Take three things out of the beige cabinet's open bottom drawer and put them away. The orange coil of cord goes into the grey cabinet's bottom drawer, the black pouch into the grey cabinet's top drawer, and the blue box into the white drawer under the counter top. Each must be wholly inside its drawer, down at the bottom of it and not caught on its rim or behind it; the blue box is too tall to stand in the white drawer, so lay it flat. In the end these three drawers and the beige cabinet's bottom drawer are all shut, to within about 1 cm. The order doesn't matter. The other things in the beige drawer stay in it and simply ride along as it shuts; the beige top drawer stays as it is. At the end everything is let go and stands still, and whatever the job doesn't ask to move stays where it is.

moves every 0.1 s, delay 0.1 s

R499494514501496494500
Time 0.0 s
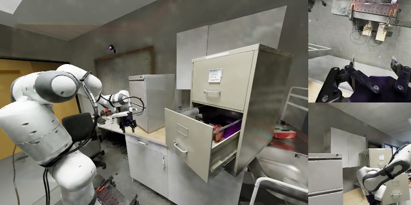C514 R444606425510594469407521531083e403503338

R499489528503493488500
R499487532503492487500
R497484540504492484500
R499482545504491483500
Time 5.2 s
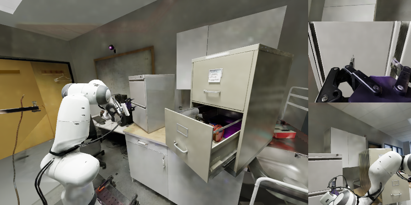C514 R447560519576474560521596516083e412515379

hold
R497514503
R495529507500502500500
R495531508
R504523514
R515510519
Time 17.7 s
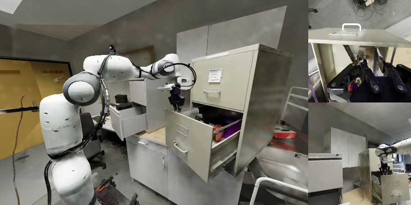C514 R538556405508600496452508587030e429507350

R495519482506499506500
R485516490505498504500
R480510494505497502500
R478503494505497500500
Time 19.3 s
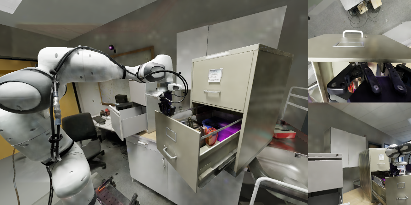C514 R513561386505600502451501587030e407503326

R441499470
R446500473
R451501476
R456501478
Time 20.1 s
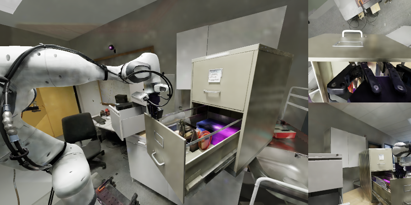C514 R498560378504600503451500587030e394506314

R468501484
R468501485
R469501485
R472501486
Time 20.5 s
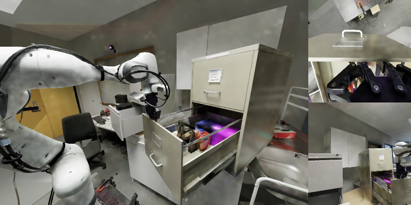C514 R495560377505600503451500587030e391507312

R474501488
R476501489
R478501490
R478501490
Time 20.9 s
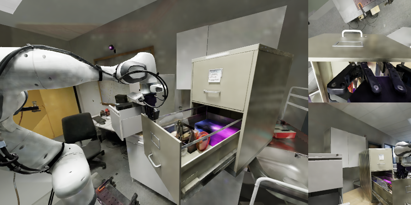C514 R494560376504600503451499587030e390508311

R478501490
R478501490
R478501490
R493503494497500501505
R507505498497501500505
R521506503497501500500
R524505505
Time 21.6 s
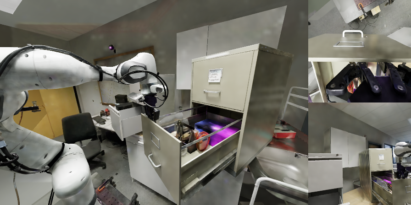C514 R495561376504600502451500587035e392507313

R536504509498501499500
R545503511498501498500
R551502513498501497500
R544501511
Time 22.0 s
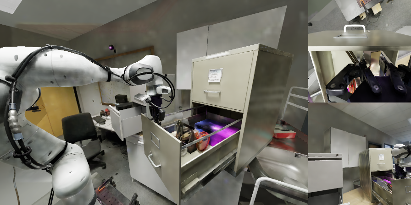C514 R503563378504600500453502588035e397505318

R545501512499500498509
R547501512499499498509
R551501514499499498506
R543500512
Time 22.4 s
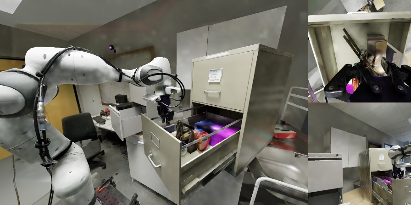C514 R517565381506600497456505590044e407503326

R544501514500498498504
R546501516501498498505
R549501517502498498500
R542501515503498499500
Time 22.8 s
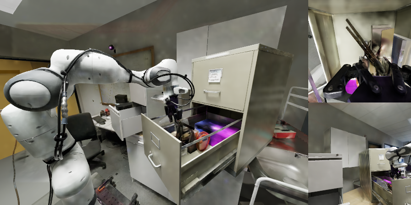C514 R527566383508600495457508590049e414503333

R544502515503498499505
R546502515503498499505
R551502516504498499500
R544502514504498499500
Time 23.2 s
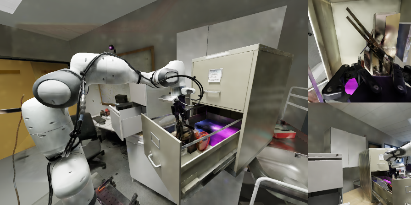C514 R538568387508600495457508590054e423504341

R546503514504498499506
R548503514504497498506
R552503515505497498500
R545502513504497498500
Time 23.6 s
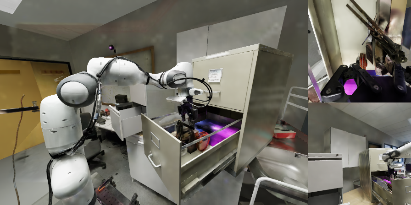C514 R551570390509600497458507590060e433508349

R547503513504497498505
R549504514505497498505
R552504514506497498500
R546503511505497499500
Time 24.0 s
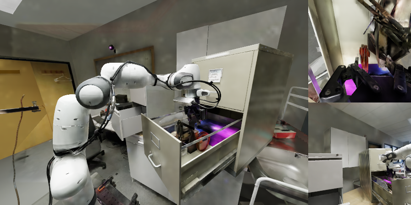C514 R563572394511599500458505590065e442513354

R542502510504497499505
R536501510504497499505
R531499509504497500500
R527498508504497500500
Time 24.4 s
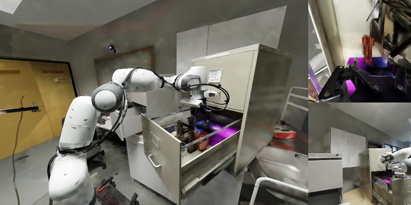C514 R572574396512599501458504590070e450519358

R523498506504497500500
R520498505504497500500
R517497505504497500500
R515497504504497501500
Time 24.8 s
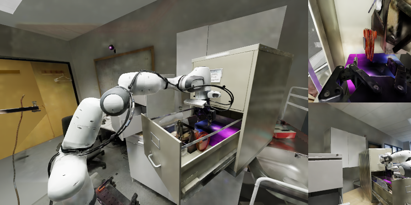C514 R578575397513599501457504590070e456523360

R514497504504497501500
R514497504504497500500
R512497503504497500500
R509497502504497500500
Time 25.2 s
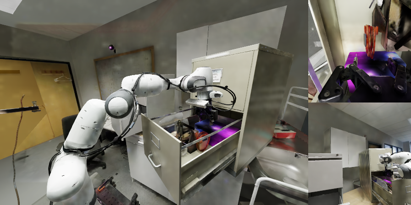C514 R581576398513599502457504590070e459527361

R506496501504497501500
R504495501504497501500
R503495501504497501500
R503495501505497501500
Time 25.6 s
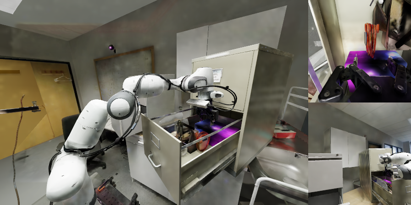C514 R582576399513599502457504590070e460528361

R503496500504498501500
R502498499
hold
hold
